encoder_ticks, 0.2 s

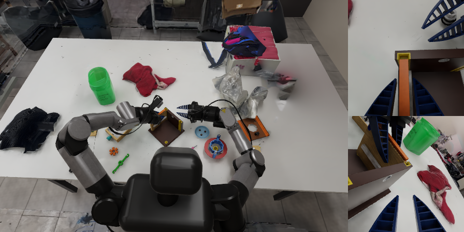R joints -56 -46 30 -71 61 -54 -19, 541 -26 97, 28 91 -29, 77 -3 64, 23. L joints 49 153 51 -108 -72 -14 -105, 503 80 92, 51 -48 -72, -68 -74 1, 26. Camera -130 -32 1051, 55 3 -83, 5 -100 0
1411,1525,2387,1242,2737,1432,1830,23,2601,3787,2624,823,1228,1888,855,26

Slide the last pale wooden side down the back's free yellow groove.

1411,1525,2387,1242,2737,1432,1830,25,2598,3789,2621,822,1226,1890,854,28
